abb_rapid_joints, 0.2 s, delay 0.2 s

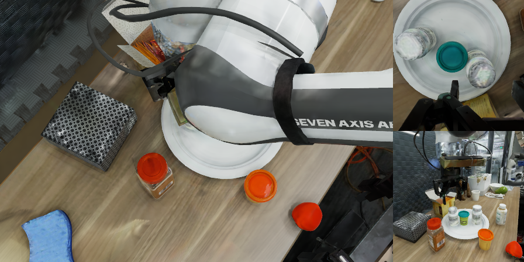R joints 10 10 7 -114 -4 124 39, 564 165 121, 0 0 -100, 34 94 0, 65. Camera 361 354 736, 23 -23 -95, -69 -72 0
MoveAbsJ [9.6,10.3,7.3,-113.9,-3.8,124.1,39.2], vmax, fine, tool0;
g_MoveTo 64.5;

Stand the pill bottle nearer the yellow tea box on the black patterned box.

MoveAbsJ [9.5,10.8,7.6,-113.3,-3.9,123.7,39.3], vmax, fine, tool0;
g_MoveTo 65.2;
